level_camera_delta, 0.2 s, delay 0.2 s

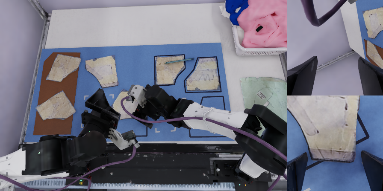R -44 818 225, -62 72 30, 43 0 90, 88. L -171 590 194, 32 43 85, -27 90 -35, 65. Camera 849, -6 94 33, 100 7 0

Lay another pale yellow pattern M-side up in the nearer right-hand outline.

R501503496499499499501 L500500500500500500501
